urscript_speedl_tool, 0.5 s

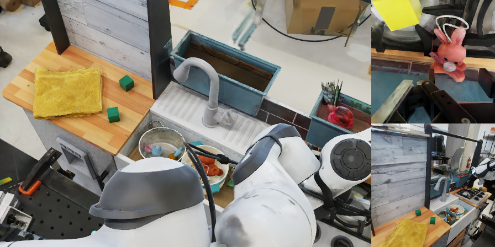R 353 889 481, 25 85 46, -92 6 39, 61. Camera 949, 0 83 55, 100 0 0

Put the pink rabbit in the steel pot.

speedl(in_tool([0.001, 0.000, -0.001, 0.00, -0.01, 0.00]), a=5)
rq_move(194)
